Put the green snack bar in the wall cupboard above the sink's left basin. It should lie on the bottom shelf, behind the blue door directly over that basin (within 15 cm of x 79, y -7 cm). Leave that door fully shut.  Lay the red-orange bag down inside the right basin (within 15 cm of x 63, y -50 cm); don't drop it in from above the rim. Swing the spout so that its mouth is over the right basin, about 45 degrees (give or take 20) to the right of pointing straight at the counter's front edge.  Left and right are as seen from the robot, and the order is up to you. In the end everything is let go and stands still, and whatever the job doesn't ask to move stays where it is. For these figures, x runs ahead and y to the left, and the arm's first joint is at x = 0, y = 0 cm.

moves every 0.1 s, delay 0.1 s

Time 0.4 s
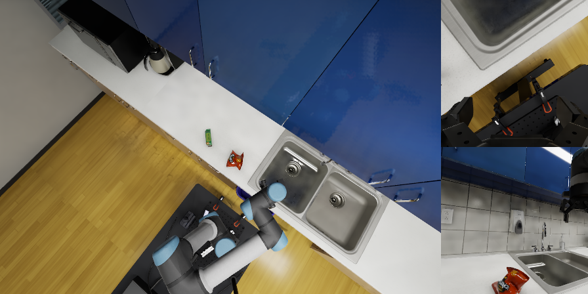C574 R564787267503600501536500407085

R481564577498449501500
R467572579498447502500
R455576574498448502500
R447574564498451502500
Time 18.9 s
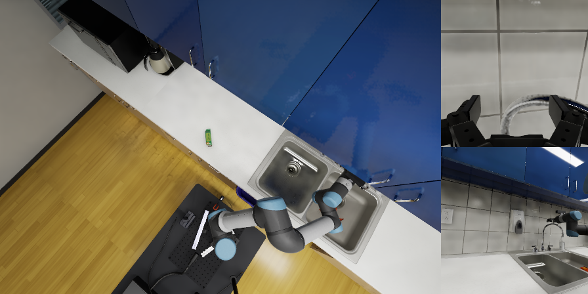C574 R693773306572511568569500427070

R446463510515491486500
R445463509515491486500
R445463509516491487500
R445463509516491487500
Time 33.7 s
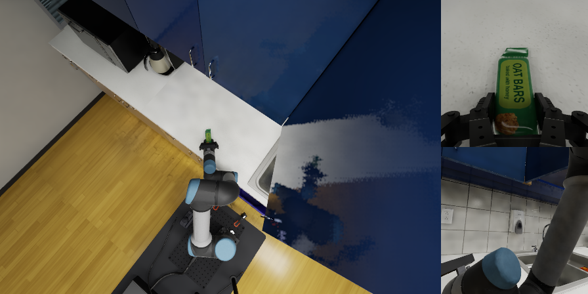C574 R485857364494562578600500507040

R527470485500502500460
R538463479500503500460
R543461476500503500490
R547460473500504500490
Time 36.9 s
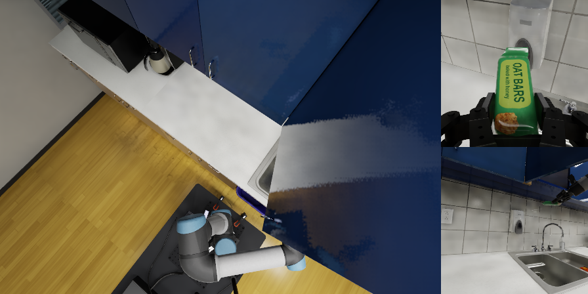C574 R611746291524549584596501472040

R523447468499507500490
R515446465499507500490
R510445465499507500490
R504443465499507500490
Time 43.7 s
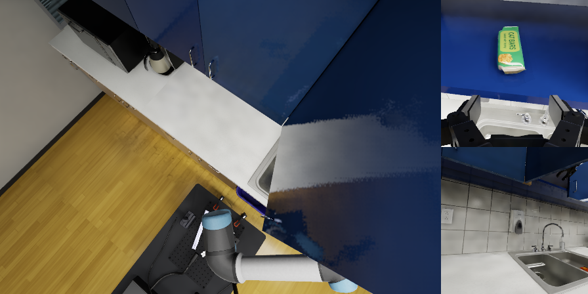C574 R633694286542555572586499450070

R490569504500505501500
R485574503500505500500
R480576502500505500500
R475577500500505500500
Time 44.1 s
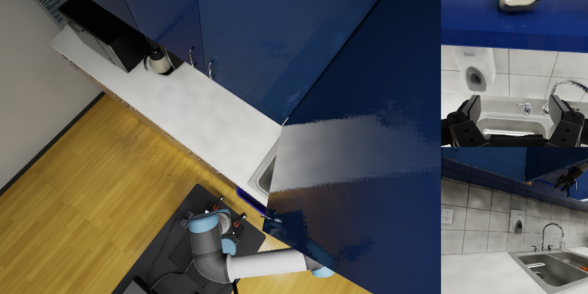C574 R630719287546555569583500445070

R471577499501505500500
R468576497501505500500
R467572496501504500500
R466567495500504500500
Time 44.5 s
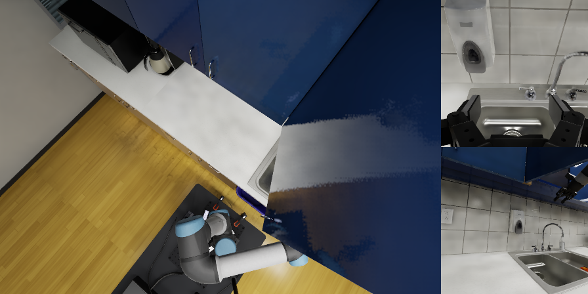C574 R619746286551554566579499439070

R467560495501503500500
R469553495501503500500
R473543495501503500500
R479532496
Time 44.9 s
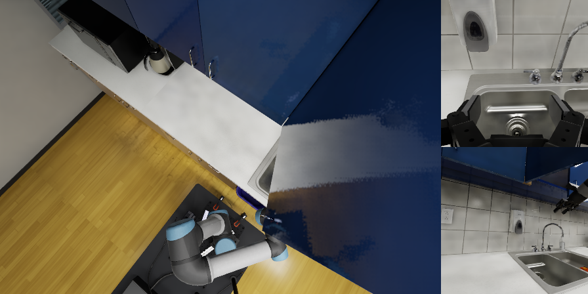C574 R608766284554553565577500436070

R487520498
R494510499
R497505500
R498503500
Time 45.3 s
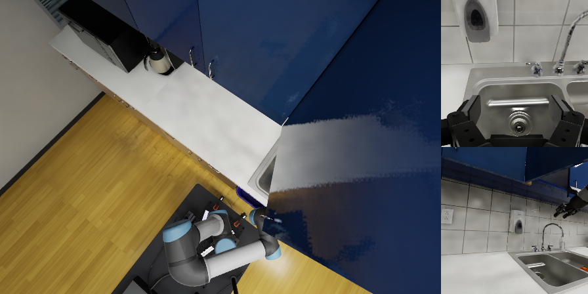C574 R604772283555553564576500435070

R499503500
R499502500
R499503500
R499502500
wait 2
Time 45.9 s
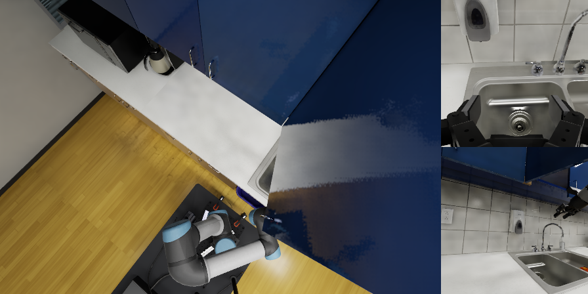C574 R604773283555553564576500435070

hold
R493495503503502498500
R487490506506504496500
R476482510511506491500
R470477511513506489500
R463472513515507486500
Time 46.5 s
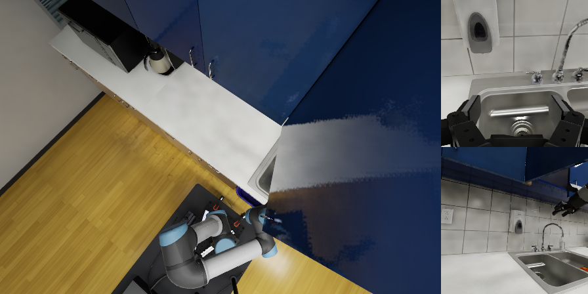C574 R598769286562543565572500431070

R461469514514507486500
R458466516515506485500
R456464516514505485500
R455461517514504484500
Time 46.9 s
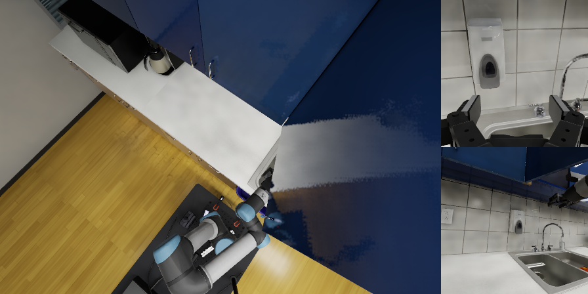C574 R584757291573518566567500425070

R455459517513504484500
R457455518513503485500
R458453517512502486500
R463449517511501487500
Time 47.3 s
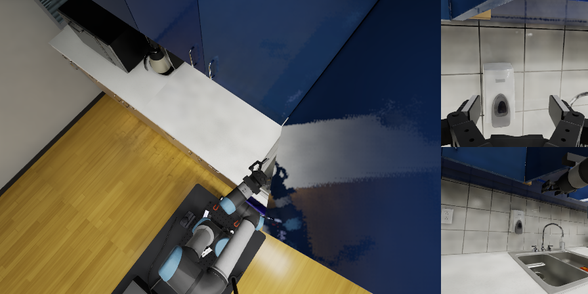C574 R567742297577493563563500423070

R466446516510501488500
R476447513508502491500
R483450509506503492500
R493462505504503495500
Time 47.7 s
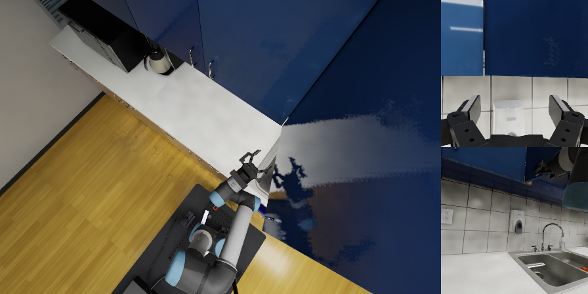C574 R556723303576475560562500421070

R498471503503503496500
R503485501
R505492500
R505499499
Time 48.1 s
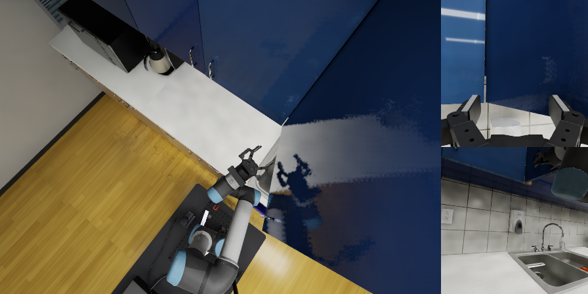C574 R555714303577470557559500420070

R506499499
R506499498
R506499497499500501500
R506499496
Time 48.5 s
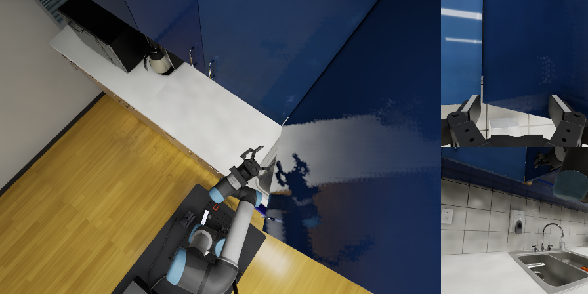C574 R557714303577470557559500420070

R507499496499499502500
R510499495
R511500495499499502500
R514500494498500502500
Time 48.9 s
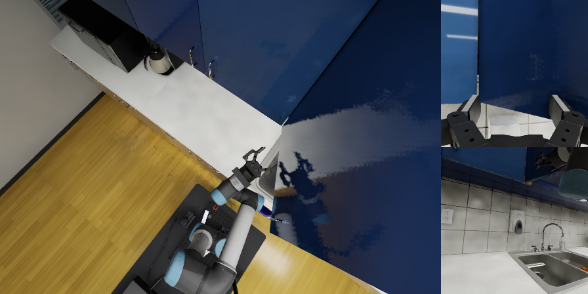C574 R560714302577472558560500420070

R515500494498499503500
R517500494498499503500
R517500495498499503500
R514499496
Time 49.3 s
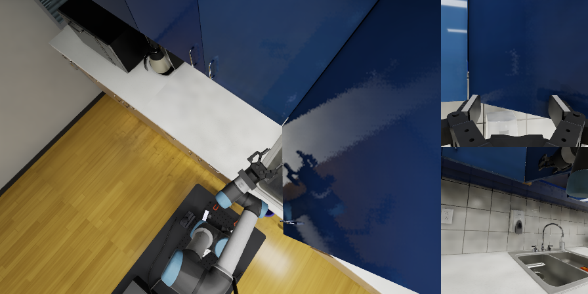C574 R565714300577476560562500421070

R514499496499500502500
R514500497498499502500
R517500497498499503500
R517500498498499503500
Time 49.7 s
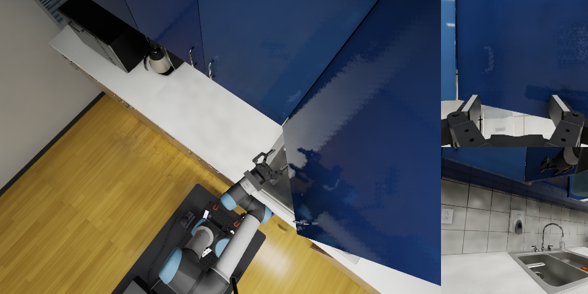C574 R570714299577480561562500422070

R514500498
R514499499498499502500
R515498499
R517498500498499502500
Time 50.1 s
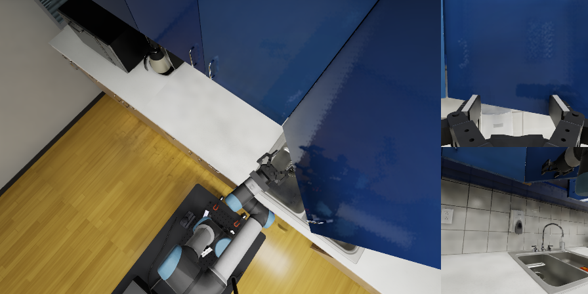C574 R575715299576484563563500423070

R517497500498499502500
R514497500
R514497501499499502500
R514497502499499502500
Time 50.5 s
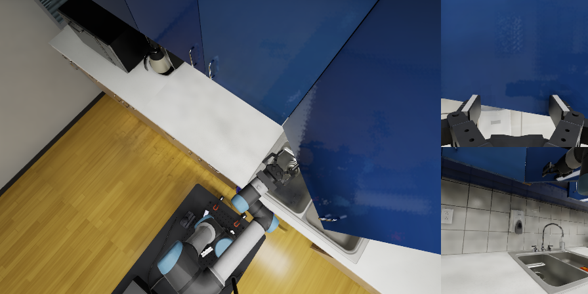C574 R581715299576488564565500424070

R517497503498499502500
R518498503498499502500
R515498503
R514498504499500502500
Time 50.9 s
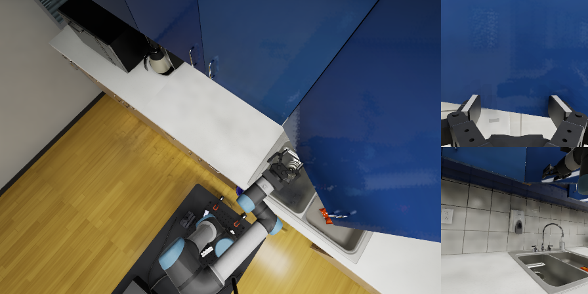C574 R586715300575491566566500425070

R514498506498500502500
R517498507498499502500
R517498507498499502500
R514498505
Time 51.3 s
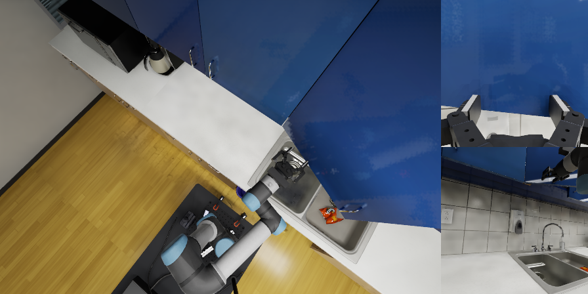C574 R591715302575495566566500425070

R513498506498499502500
R514498507498499502500
R515498508498499502500
R515498509498499502500
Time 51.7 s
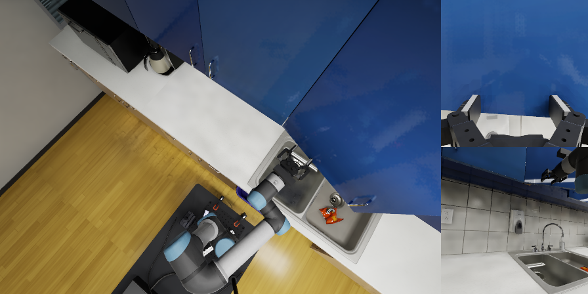C574 R595715304574498567567500426070

R512498507
R512498508498499502500
R512498508498499502500
R513498508498499502500
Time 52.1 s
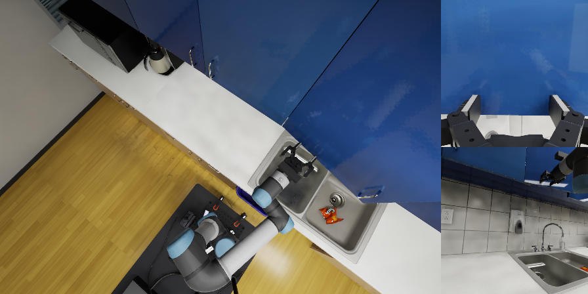C574 R599715307573502568568501427070

R511498507498499502500
R509498506498499502500
R508498505
R507498504498500501500
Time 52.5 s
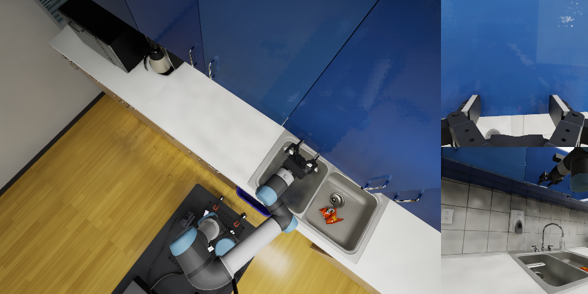C574 R602714310572506570570501428070

R506499504
R505498504
R504499504
R504498503
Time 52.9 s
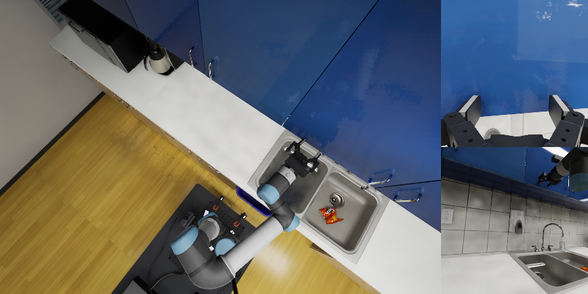C574 R604714311571508570570500428070

R503499502
R499495498
R496492494
R489485488
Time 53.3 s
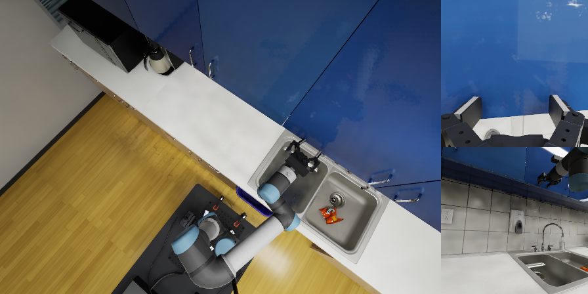C574 R604714311572508569570500428070

R485481483
R480478480
R480478479
R484482483
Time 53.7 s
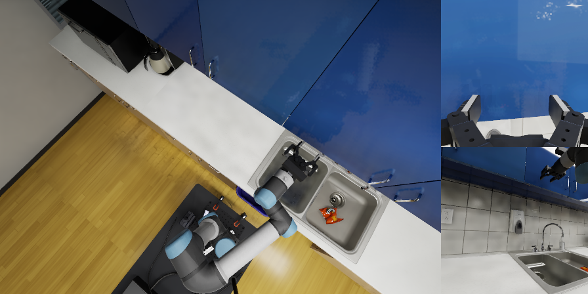C574 R598707306572507569570500428070

R489486486
R495493493
R498496497
hold
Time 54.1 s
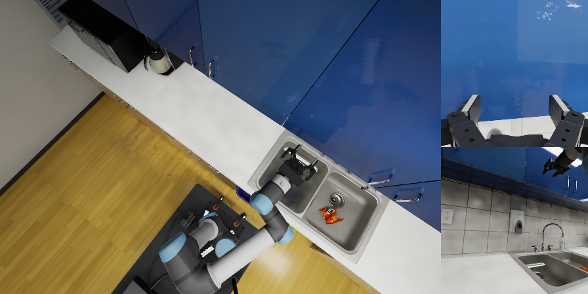C574 R594703302572508569570500428070

hold
hold
hold
hold
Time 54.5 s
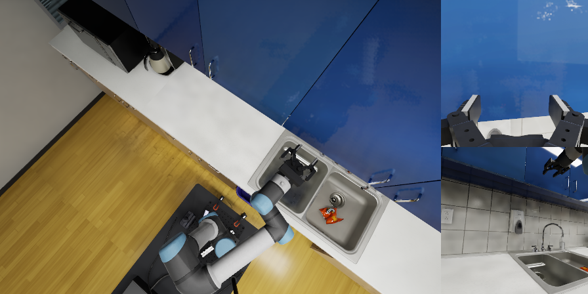C574 R594703302572508569570500428070

hold
hold
hold
hold
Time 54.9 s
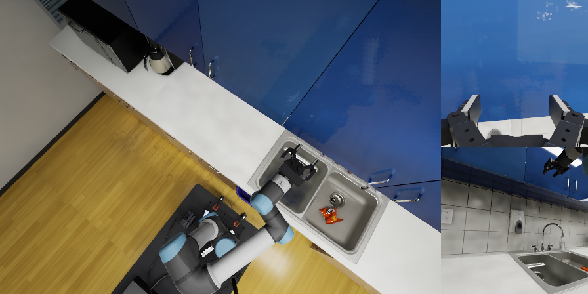C574 R594703302572507569570500428070

hold
hold
hold
hold
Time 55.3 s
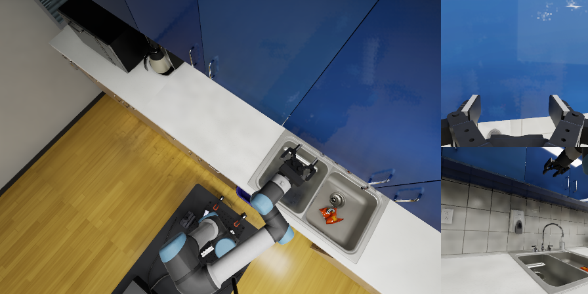C574 R594703302572507569570500428070

done
